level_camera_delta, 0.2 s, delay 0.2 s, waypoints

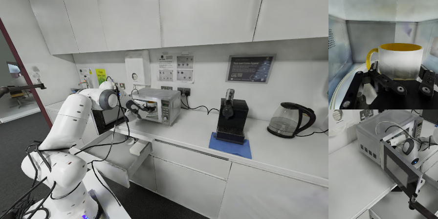R -142 489 1167, 55 4 83, 84 0 -55, 87. Camera 594, -2 41 91, 100 4 0

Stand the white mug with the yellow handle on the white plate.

R499506499499500500501
